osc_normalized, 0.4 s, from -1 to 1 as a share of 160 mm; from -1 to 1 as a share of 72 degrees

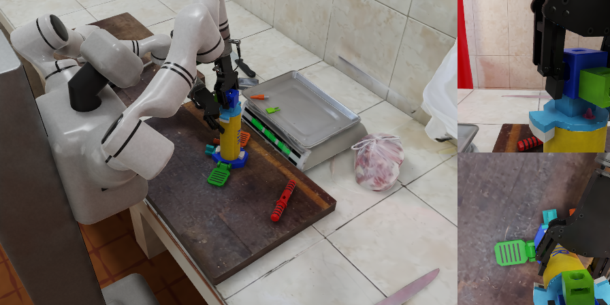R 367 -3 254, 8 -16 -98, 89 45 0, 43. L 367 0 167, 10 -96 -26, -100 -10 0, 58. Camera -221 -833 1010, 42 60 -68, 82 -58 0

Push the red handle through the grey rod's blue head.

[-0.080, 0.130, 0.157, 0.044, -0.040, -0.002, -0.39, 0.000, 0.000, 0.000, 0.000, 0.000, 0.000, -0.43]
